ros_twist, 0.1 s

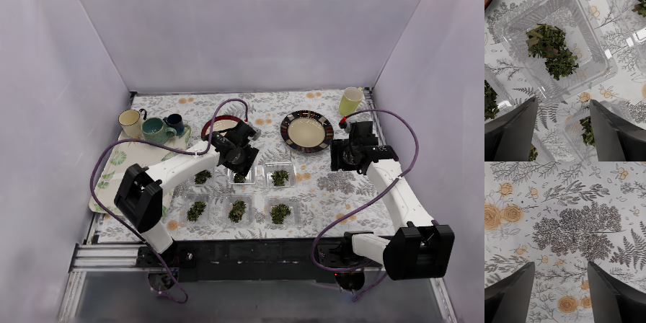R 277 -291 144, 56 2 -83, 4 -100 1, 50. L 281 58 123, 40 -22 -89, -50 -86 -1, 49. Camera -183 28 944, 51 2 -86, 0 -100 -2

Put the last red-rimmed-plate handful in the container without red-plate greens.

right_twist: {linear: {x: 0.000, y: 0.000, z: 0.000}, angular: {x: 0.00, y: 0.00, z: 0.00}}
right_gripper: {position: 0.051}
left_twist: {linear: {x: -0.019, y: 0.257, z: 0.016}, angular: {x: -0.06, y: -0.08, z: 0.45}}
left_gripper: {position: 0.049}
